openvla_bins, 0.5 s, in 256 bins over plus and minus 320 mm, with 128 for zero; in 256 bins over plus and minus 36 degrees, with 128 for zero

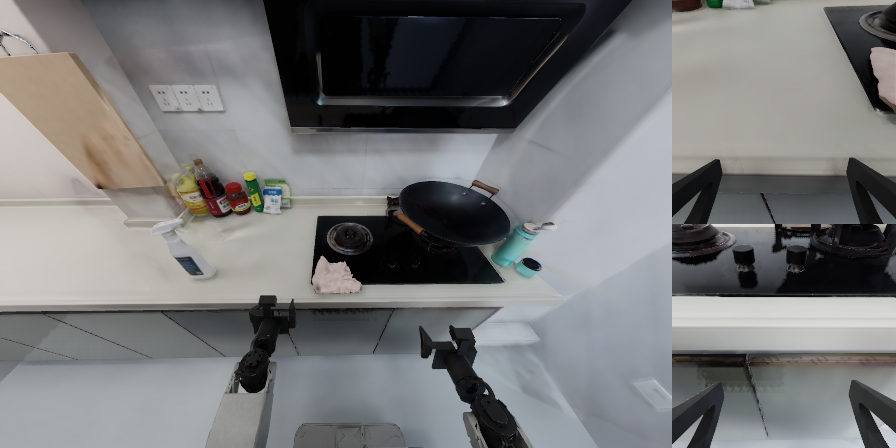R 304 320 568, -1 -35 94, 100 -1 0, 89. L -193 267 634, -2 -35 94, 100 1 3, 89. Base. Camera 651, 0 -74 -67

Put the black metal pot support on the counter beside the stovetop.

128 118 119 128 128 128 253 128 117 119 129 128 128 254 128 128 128
